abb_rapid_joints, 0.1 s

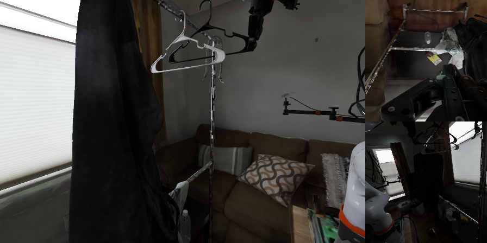R joints -8 -24 2 -78 3 65 -7, 351 -14 1029, 18 1 -98, -3 100 0, 6. Camera 216 601 854, 58 -79 -17, -81 -59 -1
MoveAbsJ [-8.3,-23.6,2.1,-78.0,3.1,65.1,-7.0], vmax, fine, tool0;
g_MoveTo 5.6;

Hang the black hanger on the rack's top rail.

MoveAbsJ [-8.2,-18.0,3.1,-73.2,2.9,65.8,-6.0], vmax, fine, tool0;
g_MoveTo 0.0;
